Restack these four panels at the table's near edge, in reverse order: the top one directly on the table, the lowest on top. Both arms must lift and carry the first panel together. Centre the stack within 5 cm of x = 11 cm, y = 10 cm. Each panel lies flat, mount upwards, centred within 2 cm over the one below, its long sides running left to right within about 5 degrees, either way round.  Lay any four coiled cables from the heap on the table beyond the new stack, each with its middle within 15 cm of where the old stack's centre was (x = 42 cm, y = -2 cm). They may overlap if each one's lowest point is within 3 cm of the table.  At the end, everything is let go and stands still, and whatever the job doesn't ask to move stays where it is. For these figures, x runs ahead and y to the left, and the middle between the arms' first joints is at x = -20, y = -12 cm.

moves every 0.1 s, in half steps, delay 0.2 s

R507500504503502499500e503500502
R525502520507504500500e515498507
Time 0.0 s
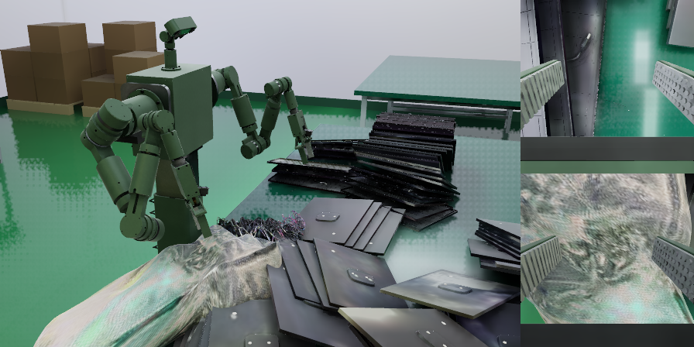C521 R458679591531595490530481407087e413664576 L550691786530595486466497406087e498676812

R552502538514508499500e530496516
R574502556522514502500e542494523
R592504572527518502500e552490529
R606502583527522502500e559488538
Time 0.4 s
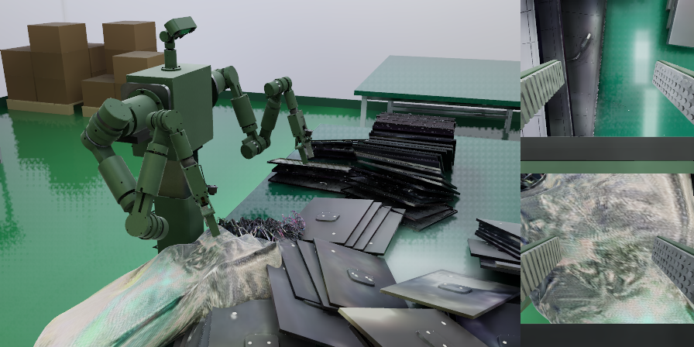C521 R469680599530595499523492403087e419663579 L550691786530595486466497406087e498676812

R613500592528524503500e565482544
R622502600527526505500e569478549
R625502603525528506500e568472553
R619502600522528506500e566468554
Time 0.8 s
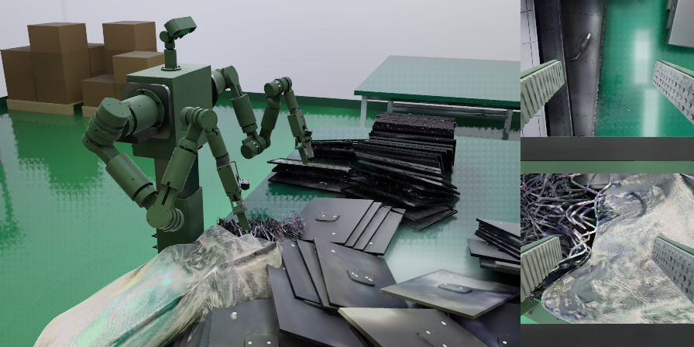C521 R494680618529595514504513401087e432659588 L550691786530595486466497406087e498676812

R616504598519528507500e564464557
R605506589513528506500e555464556
R596508584510528503500e550462556
R584508570508526502500e541464553
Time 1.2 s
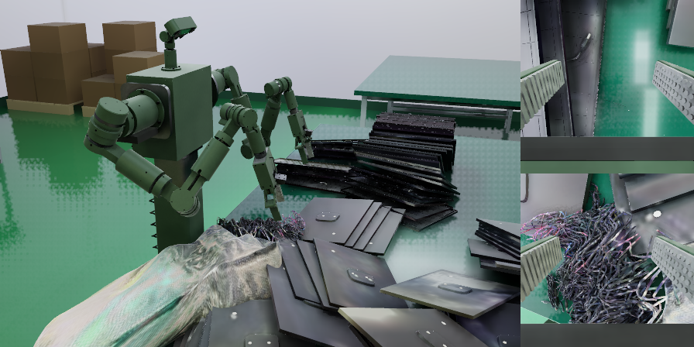C521 R519681640529593521481527406087e445652599 L550691786530595486466497406087e498676812

R571506557503522502500e535466547
R556504546502518501500e527470540
R541504529502514501500e517480529
R523502516500508500500e509488517
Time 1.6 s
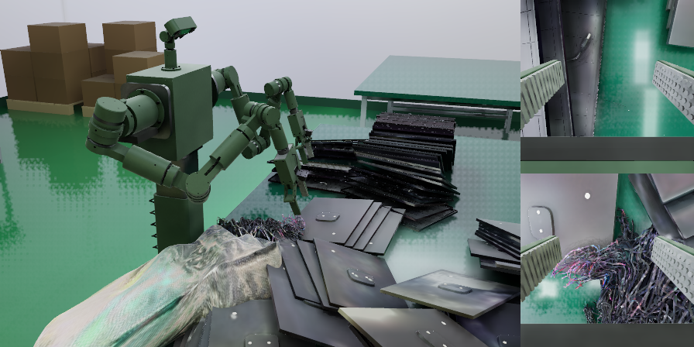C521 R535683653531593520465531412087e452646609 L550691786530595486466497406087e498676812

R508500507e504496505
hold
hold
hold
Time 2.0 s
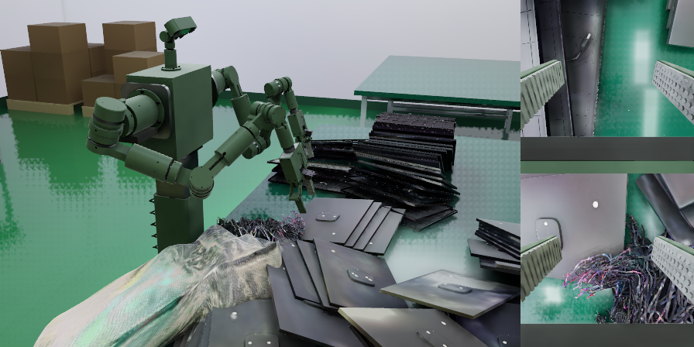C521 R538683655532593519462531413087e454644612 L550691786530595486466497406087e498676812

hold
L503500495e502498497
L512500479499502502500e509494489
L526502462500504504500e517486480
L537502443499504506500e525480471
L542500427499506506500e532474463
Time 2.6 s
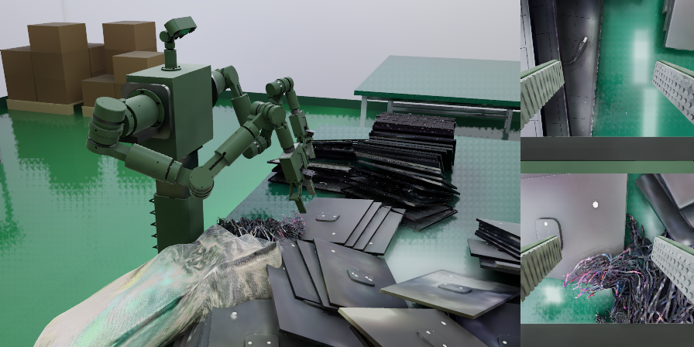C521 R538683655532593519462531413087e454644612 L553691781528595486465496407087e500674809

L544500419499506509500e535468458
L544500412499506509500e535462453
L541498408499508509500e533458452
L539498409499508509500e532454454
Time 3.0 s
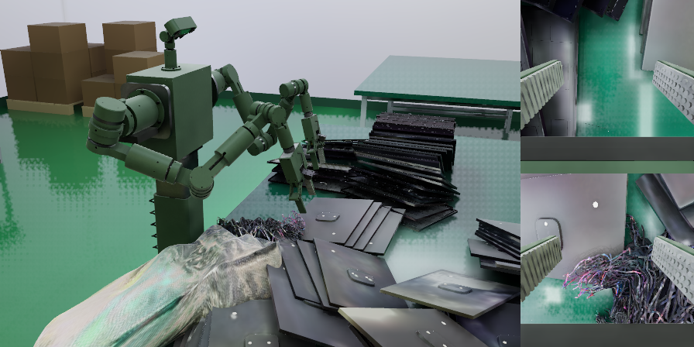C521 R538683655532593519462531413087e454644612 L562691764521596484460493408087e506667801

L534496413500506507500e530454458
L526496422500506507500e525456459
L520496432501506505500e520458463
L514496446501504505500e517464473
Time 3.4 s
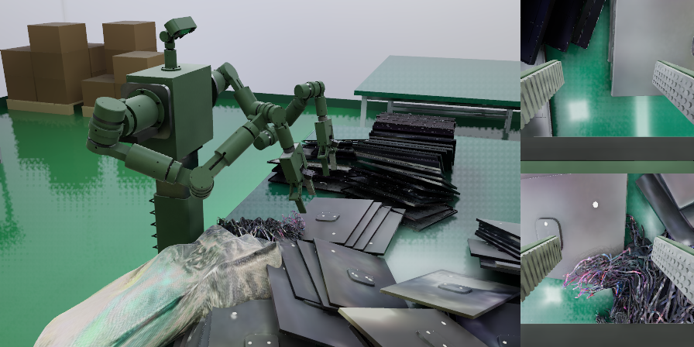C521 R538683655532593519462531413087e454644612 L569691745514597483456491411087e513658792

L511496462e512474479
L506498478e506486487
L501498491e502494497
hold
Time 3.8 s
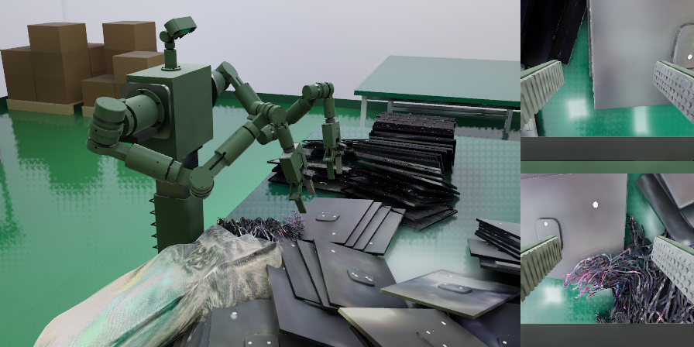C521 R538683655532593519462531413087e454644612 L572691737512598483455490411087e515652787

hold
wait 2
R503512499500500500469 L502508501500500500481
R504524500500500500469 L503516499500502500481
R504528500500500500477 L503518499500502500486
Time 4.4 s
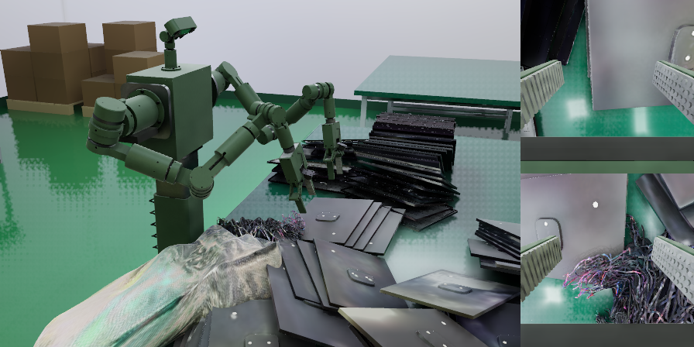C521 R538684655532593519462531413080e454644612 L572691736512598483455490411083e515652787

R504528500 L502518501
R504528500500500500507e493520519 L500518500500500500506
R504526500e491520523 L501516498
R502522504 L503514499
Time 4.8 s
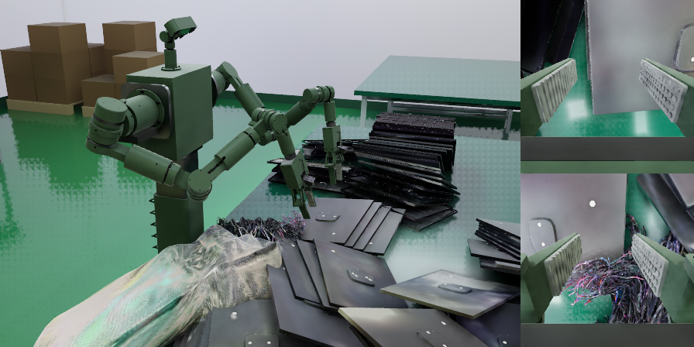C521 R539690654533593518461531413054e452647613 L572695736512598483455490412066e515654788

R502522501500500500473 L502514501502500501485
R503526502500500500473 L500516500502500501485
R504528500500500500481 L501518498500502500488
R503528499 L503518499
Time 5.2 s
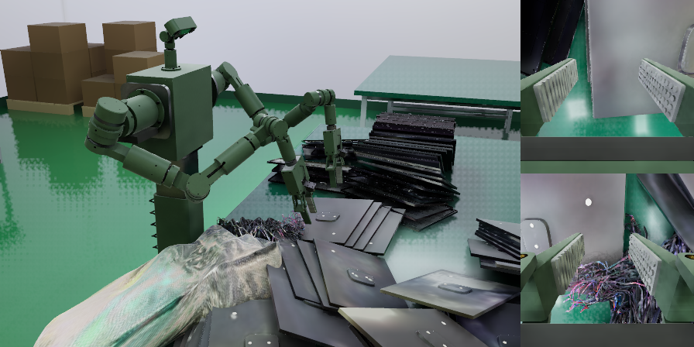C521 R540695655533593519461531413027e451650615 L573698736511598483455490411049e514655789

R503526499501500503505e494512517 L502516501
R503522499e496512519 L500514500
R502520504 L500512500
R502514501 L502510501
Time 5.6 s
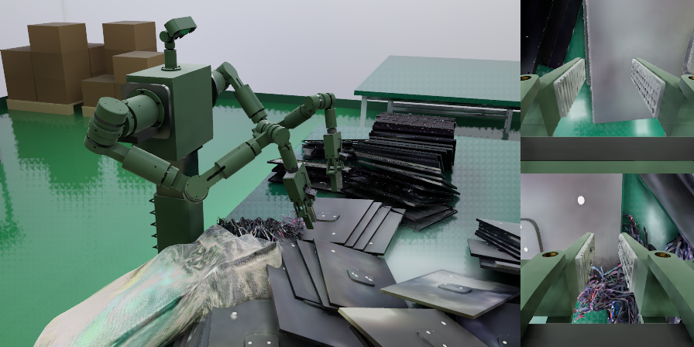C521 R541701655532593519461531413026e450652617 L573701736511598483454490412049e514656789

R502512501 L503512499
R503514499 L501514498
R503514499 L500514500
R502514501 L502514501
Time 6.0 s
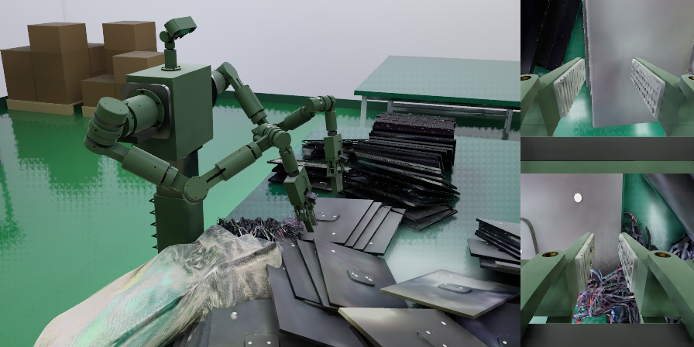C521 R542704655532593519461531413026e449653618 L573704736511598483454490412049e513657790

R500512500 L502512501
R500510500 L500510500
R503510499e496510511 L501510498
R503510499e494510513 L501510498
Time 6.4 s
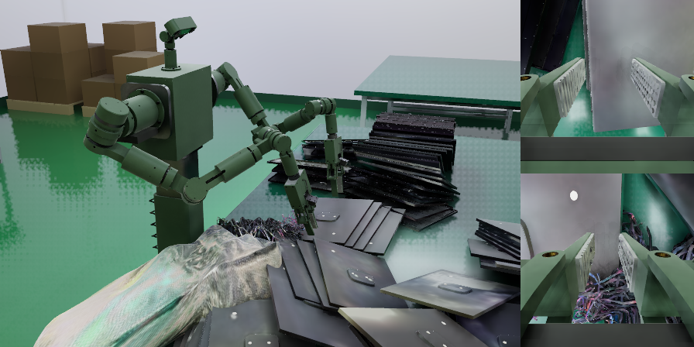C521 R542706655532593519461531413026e448654618 L574706736511598483454490412049e512658790

R501508503 L500508500
R500506500 L500506500
R500506500 L500506500
R500506500 L500506500
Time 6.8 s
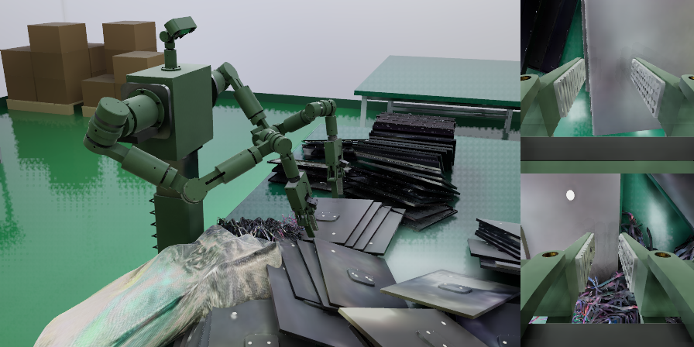C521 R542708655532593519461531413026e448655620 L574708735511598483454490412049e512658790

R500506500 L500506500
R500504500 L502506501
R501504498 L502506501
R501506498 L500506500
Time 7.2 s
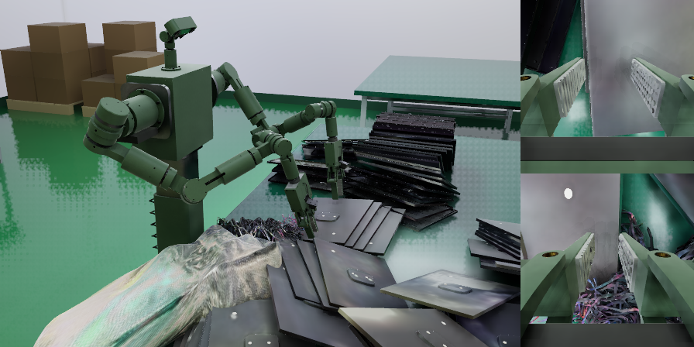C521 R542709655532593519461531413026e448655620 L574709735511598483454490412049e512658790

R500506500 L500504500
R500504500 L500504500
R500504500 L500506500
R502504501e496508511 L500506500
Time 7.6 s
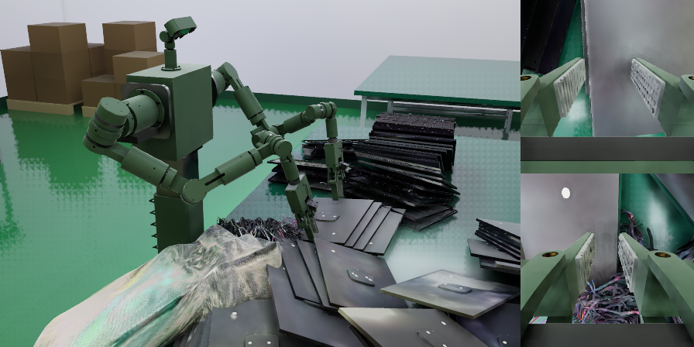C521 R542710655532593519461531413026e447656620 L574710735511598483454490412049e512659791

R502506501e496508511 L500504500
R499506502 L500504500
hold
hold
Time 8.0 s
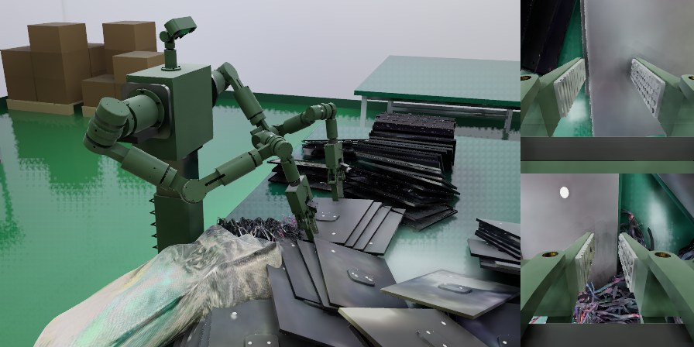C521 R543711655531593519461531413026e447656621 L574711735511598483454490412049e512659791

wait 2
L500502500
R502502501 L500504500
R502504501 L500504500
L500504500
R500504500
